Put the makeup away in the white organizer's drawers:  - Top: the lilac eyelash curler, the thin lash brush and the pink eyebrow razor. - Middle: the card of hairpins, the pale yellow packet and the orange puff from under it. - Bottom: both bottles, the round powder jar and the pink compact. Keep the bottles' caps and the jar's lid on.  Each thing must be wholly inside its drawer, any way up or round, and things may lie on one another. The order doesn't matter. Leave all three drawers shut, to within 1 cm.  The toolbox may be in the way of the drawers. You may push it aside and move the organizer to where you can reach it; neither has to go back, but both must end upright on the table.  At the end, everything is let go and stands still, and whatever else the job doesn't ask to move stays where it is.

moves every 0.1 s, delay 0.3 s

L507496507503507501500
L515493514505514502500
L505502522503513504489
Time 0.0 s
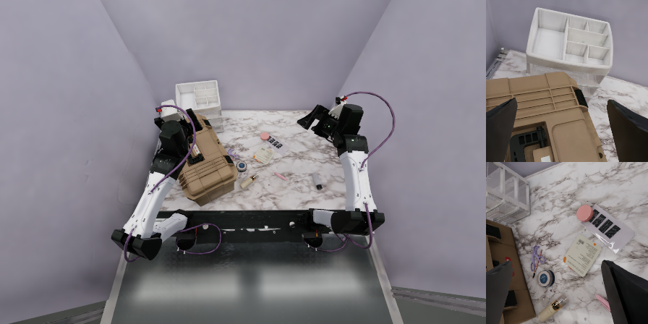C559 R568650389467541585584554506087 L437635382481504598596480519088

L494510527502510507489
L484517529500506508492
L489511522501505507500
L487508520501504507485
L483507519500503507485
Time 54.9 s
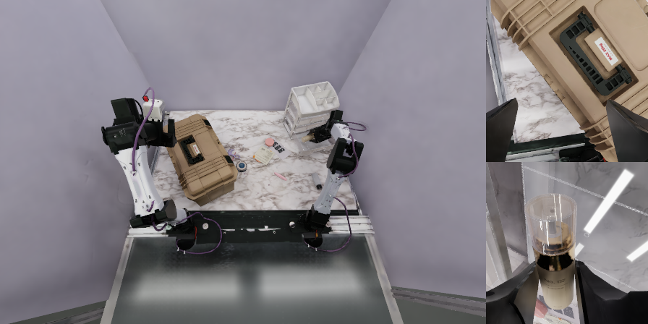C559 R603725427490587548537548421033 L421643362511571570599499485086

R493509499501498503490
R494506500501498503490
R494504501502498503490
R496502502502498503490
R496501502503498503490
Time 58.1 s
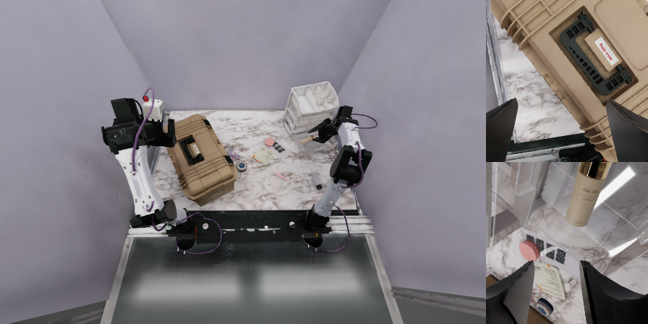C559 R597704413477582553557555439044 L421643362511571570599499485086

R491483459510482496500
R490482458510482496500
R490485460509484497500
R488484461509484497505
R485485460510483497505
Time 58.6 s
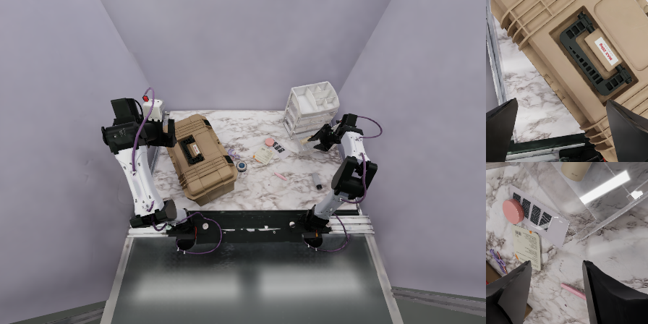C559 R593700396468577555572557460049 L421643362511571570599499485086

R479486465510482496507
R474485471511481496500
R467485484512480495507
R461487493512480495500
R454490502511479495507
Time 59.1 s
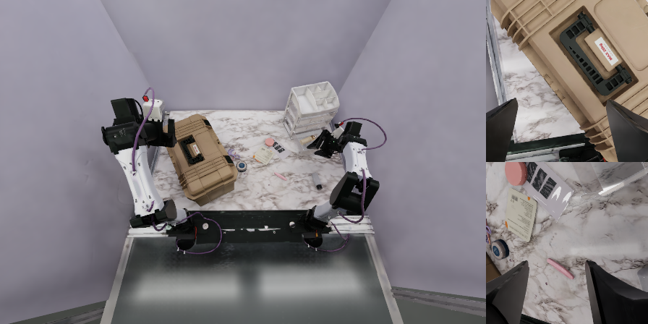C559 R589695385463572559580557481056 L421643362511571570599499485086

R455490510511480495505
R465492512510484496500
R466492514510485496505
R465492516510485496505
R466493517509485496500
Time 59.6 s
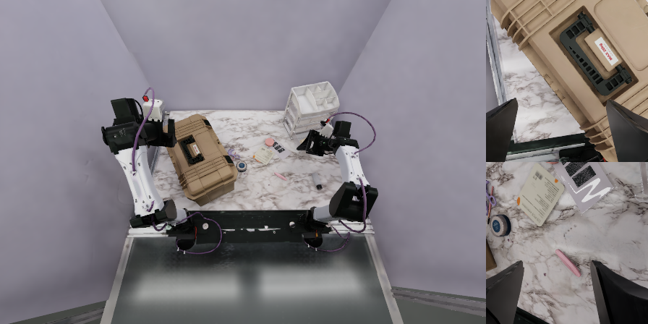C559 R571690383451567556584552513066 L421643362511571570599499485086

R463492519509484496505
R463489522510484496500
R467487522511486496500
R465487523512485495505
R463488522513484495505
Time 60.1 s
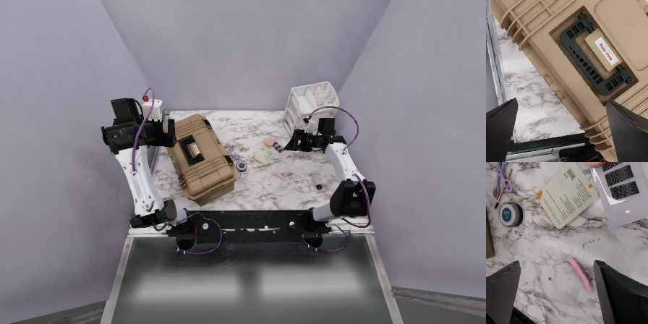C559 R556690386441564550581548534074 L421643362511571570599499485086

R468489521512486496500
R466492520513484495500
R465494519514483495500
R474493517512487496500
R471497514514485496506
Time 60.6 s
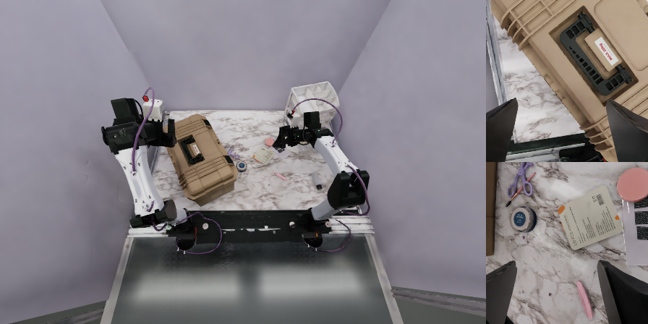C559 R541689390433561543573540556079 L421643362511571570599499485086

R469499511515483496506
R464504509517480496505
R461509505518478496500
R463515498518477496500
R467521493517477496500
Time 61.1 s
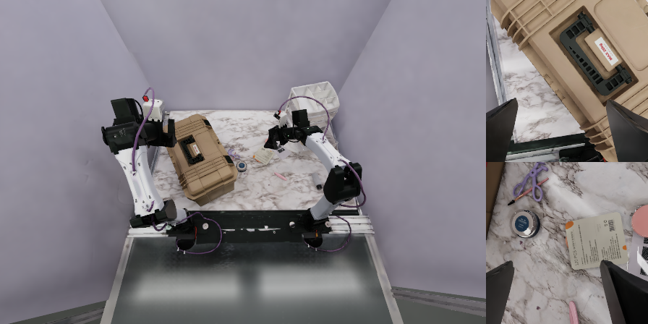C559 R529691393429560536561527575085 L421643362511571570599499485086

R478520493512483497500
R479527489510483496500
R479529487510483496500
R482525489509485497500
R478528487509484497500
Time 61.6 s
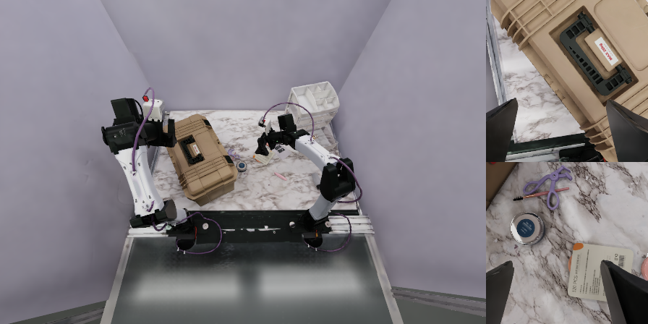C559 R518696390423558528542511590085 L421643362511571570599499485086

R475528487510483497500
R480522491508487498500
R479525492505490499500
R480524495503493500500
R481525496502495500500
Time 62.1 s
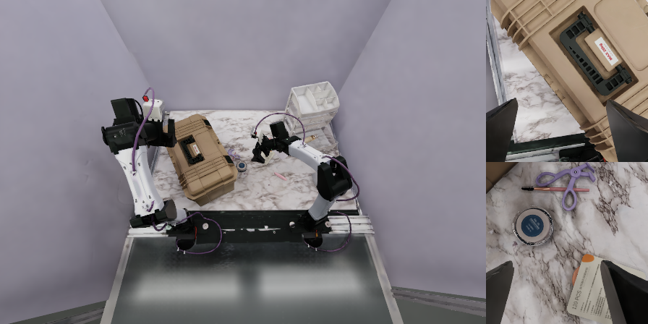C559 R510707383422559518522499598085 L421643362511571570599499485086

R484523497501496499500
R488520495500497499500
R493517496499498498500
R496516496498499498500
R498517496497499497500
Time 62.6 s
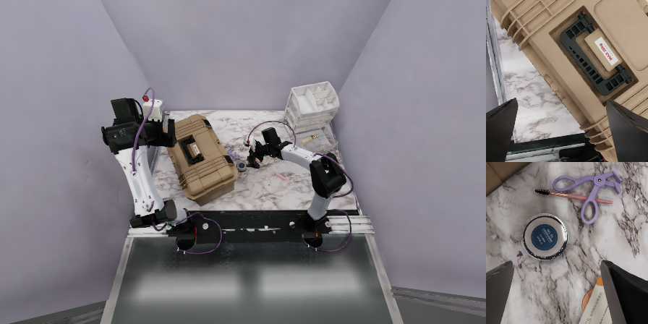C559 R503714380421559513514496599085 L421643362511571570599499485086

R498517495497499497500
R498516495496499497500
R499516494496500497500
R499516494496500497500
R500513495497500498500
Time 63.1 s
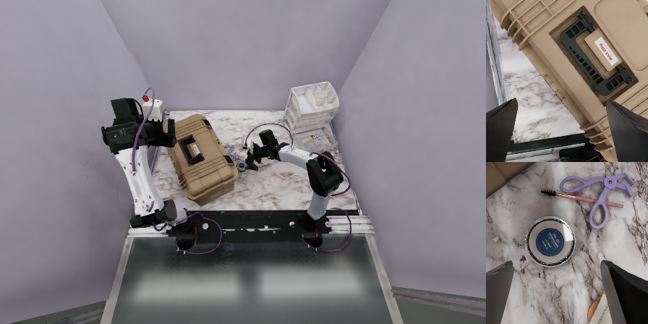C559 R502717379421560511511497599085 L421643362511571570599499485086

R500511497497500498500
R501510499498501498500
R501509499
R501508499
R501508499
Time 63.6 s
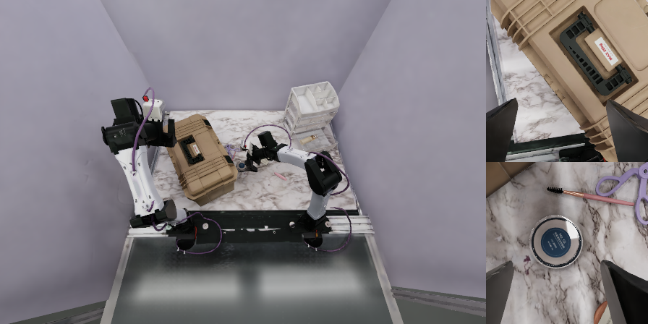C559 R501719378422561509511498599085 L421643362511571570599499485086

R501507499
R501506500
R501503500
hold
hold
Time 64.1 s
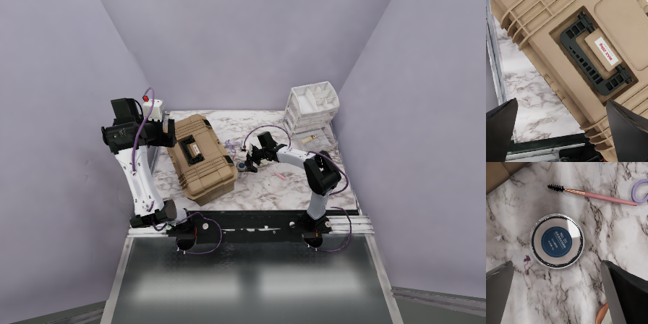C559 R501721377422562509511499599085 L421643362511571570599499485086

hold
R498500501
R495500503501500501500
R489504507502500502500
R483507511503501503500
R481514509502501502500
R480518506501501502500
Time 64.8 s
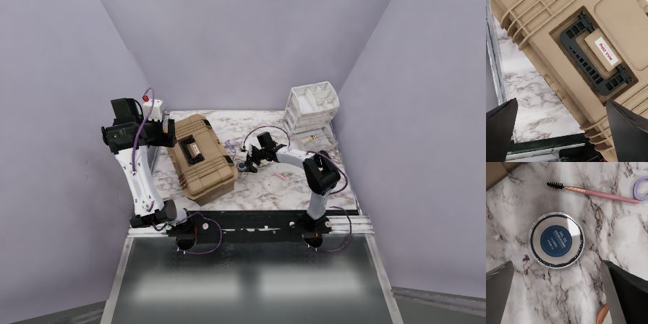C559 R501722378423563509511499599085 L421643362511571570599499485086

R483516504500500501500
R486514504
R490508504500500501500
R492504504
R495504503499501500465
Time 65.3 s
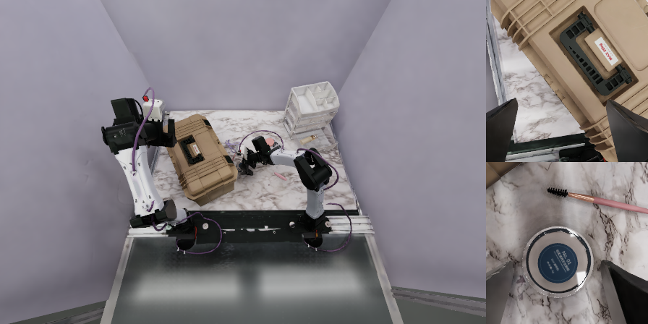C559 R496731377423563507509500600085 L421643362511571570599499485086

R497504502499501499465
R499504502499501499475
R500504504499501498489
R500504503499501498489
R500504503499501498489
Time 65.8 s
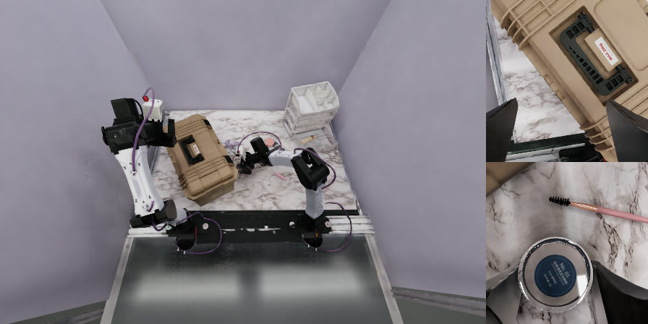C559 R494732377422562507509499600062 L421643362511571570599499485086

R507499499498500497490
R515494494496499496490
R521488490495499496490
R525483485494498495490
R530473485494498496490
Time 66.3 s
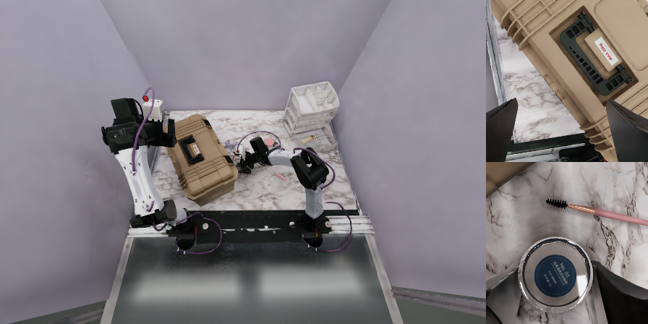C559 R493732378422562507509500600062 L421643362511571570599499485086

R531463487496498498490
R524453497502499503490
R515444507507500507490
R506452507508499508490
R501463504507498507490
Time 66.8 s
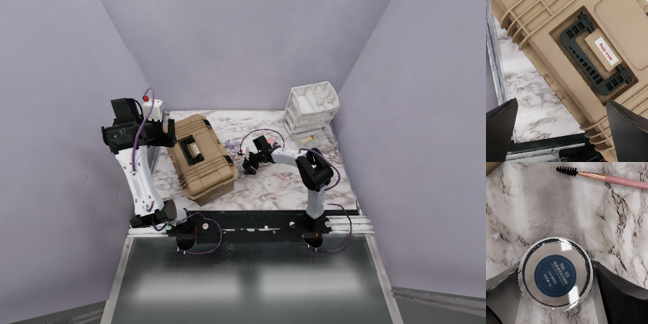C559 R503729374427569503510507599062 L421643362511571570599499485086

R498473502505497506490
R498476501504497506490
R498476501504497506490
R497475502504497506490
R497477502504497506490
